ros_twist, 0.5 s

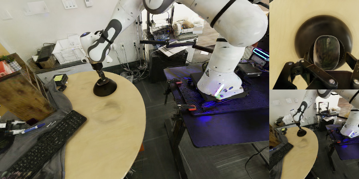R 673 -277 83, -1 0 -100, -46 89 1, 86. Camera 428 460 661, 1 -71 -70, -99 8 -10

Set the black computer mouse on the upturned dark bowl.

twist: {linear: {x: 0.000, y: 0.001, z: 0.126}, angular: {x: -0.01, y: 0.00, z: 0.00}}
gripper: {position: 0.088}
